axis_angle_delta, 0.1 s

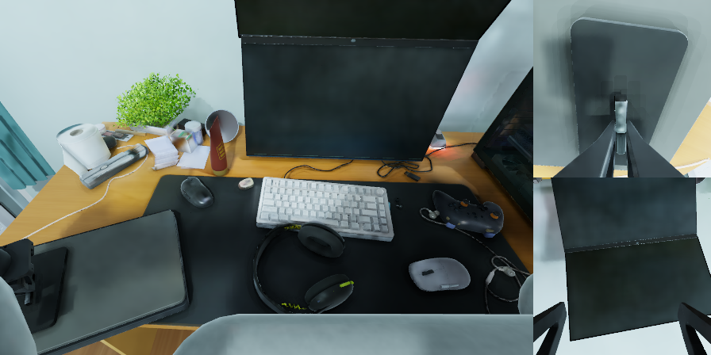R 243 -249 421, 92 14 -36, -10 99 13, 89. L 261 481 68, 12 7 -99, -48 88 0, 8. Base. Camera 64 59 533, 72 0 -70, 0 -100 0

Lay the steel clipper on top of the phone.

right gripper: 8.9
left position: 0.2 0.0 0.1; rotation: 0.32 -0.93 0.17 0.3; gripper: 0.0
